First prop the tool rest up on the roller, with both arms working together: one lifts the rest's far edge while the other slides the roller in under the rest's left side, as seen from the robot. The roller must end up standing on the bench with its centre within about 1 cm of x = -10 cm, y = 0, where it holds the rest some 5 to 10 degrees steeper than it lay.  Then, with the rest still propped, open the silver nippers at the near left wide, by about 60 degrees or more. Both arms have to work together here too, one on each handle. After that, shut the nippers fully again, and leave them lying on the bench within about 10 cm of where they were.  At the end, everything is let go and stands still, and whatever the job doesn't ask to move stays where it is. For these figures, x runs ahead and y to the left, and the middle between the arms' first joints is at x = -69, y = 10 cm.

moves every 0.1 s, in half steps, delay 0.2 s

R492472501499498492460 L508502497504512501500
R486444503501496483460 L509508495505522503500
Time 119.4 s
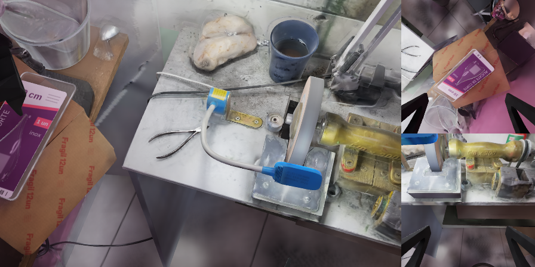C563 R544671282528540587595498470099e519679168 L437616311500600500410500456099e389529274

R479418507506492479460 L516510484503526501500
R480410509508492478460 L513516481503526503500e508498499
R485414505504494475460 L510522480501528504500e513496500
R483420506505492477466 L506518481503526508500
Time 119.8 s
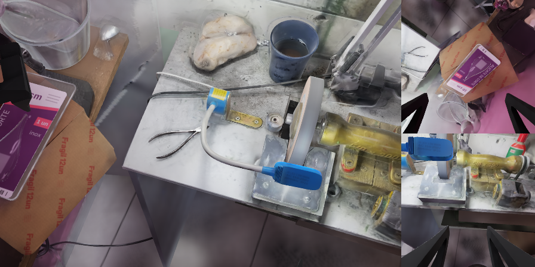C563 R541663283529539588596490473042e520679171 L440614313502600507405504469099e389529274

R480420515503492478485 L510514480504526507500
R482422523501494477500 L513512483506528506500
R478422529504492480500 L515510480504528505500
R479434539500494481500 L515510482504528505500
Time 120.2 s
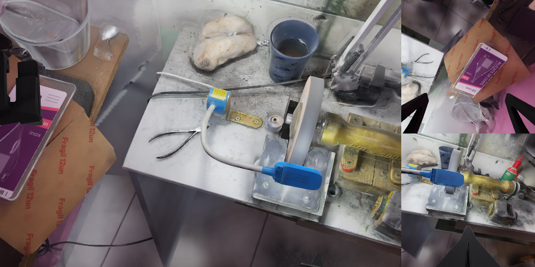C563 R537650285530535589594476477000e525678178 L442617312502599511401503486099e390528274

R481450549494496481500 L513512483506528504500
R479456558495494485500 L513510483506528504500
R484470565492496488500 L513510481504528505500
R483484569488498489500 L516508484506528504500
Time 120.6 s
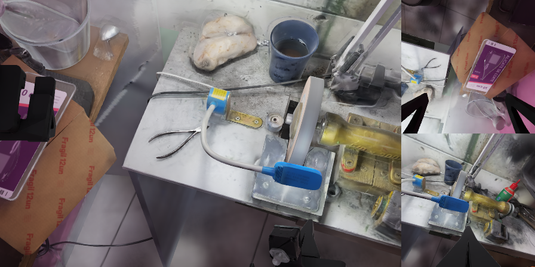C563 R533637292531533589591463482000e530676192 L446617311504599516400503504099e391528274

R478486573489496491500 L514508485506526504500
R481488574487496494500 L511508484508526504500
R483492575485500494500 L511508484508528506500
R482494573487500494500 L509508484506526506500
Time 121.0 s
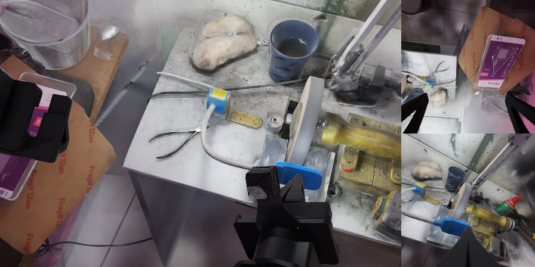C563 R530633304531537588589455488000e532671208 L450618310507598520403502522099e392528274

R479502575486500496500 L512508485506526504500
R484516573482504496500 L511508488508528504500
R486518570480504498500 L506510487506524504500
R485526568480508503500 L506510485506524506500
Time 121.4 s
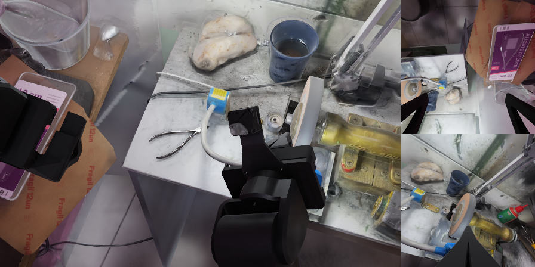C563 R527631318533543584587451491000e530664222 L455618309511596524409500541099e393527274

R491536568479512505500 L510508486508528506500
R487540561480510504500 L509508484506526506500
R491538554482508504500 L506508487506524506500
R492536545485508505500 L507508489506522504500
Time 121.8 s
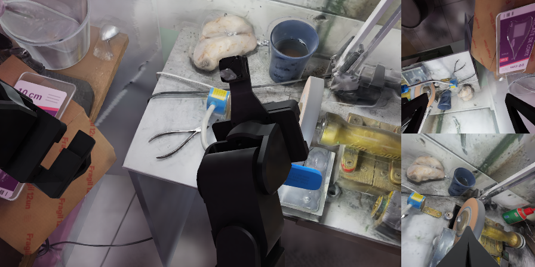C563 R525635330537553576587451492000e526658233 L458619307515595527418497557099e394527274

R494530540487508504500e498470532 L504508488506518504500
R494524532489506504500e503472528 L503508491506516504500
R496514518491502499500 L499508490501510504500
R503516514494502500500 L497508492501510504500
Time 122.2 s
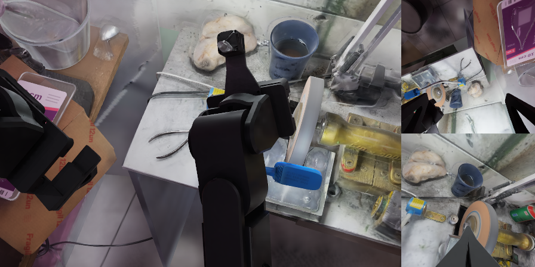C563 R523641339539561569588453492000e524653240 L461619306518594529427493568099e395527273

R501516515494502500500 L500508494503512503500
R501514515 L497510492504512505500
R495508516496502501500 L499510492504512505500
R492510515e509482514 L499510490503510503500
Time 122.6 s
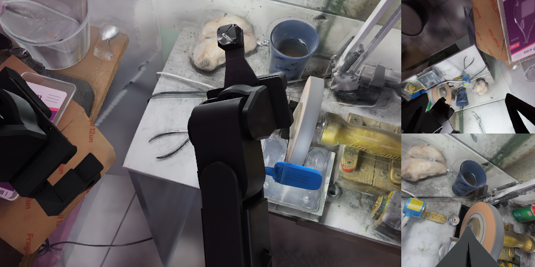C563 R525644341540564566588453492000e524650242 L462619306521593530432492573099e396527273

R492510515496502501500e511480513 L501510491503510503500
R498508513 L499510492501510504500
R511508507 L496510493501506504500
R511508503 L494510496
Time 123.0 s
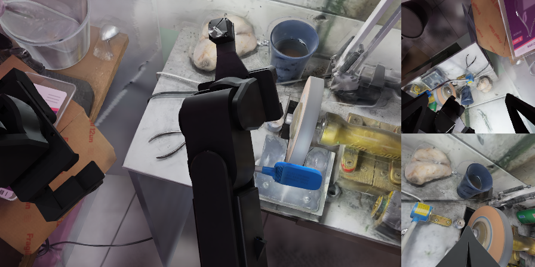C563 R521645344539565565588454493000e524648244 L464619306522593530437490577099e396527273

R509504501 L492510494
R509502501 L494510494
R509500501 L494510494
R509502501 L496508493
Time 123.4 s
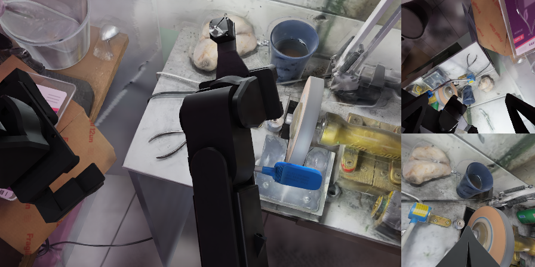C563 R522646344540565564588453493000e525647245 L464620306523593530438490578099e396527273

R508500499 L497504497
R506500500
hold
hold
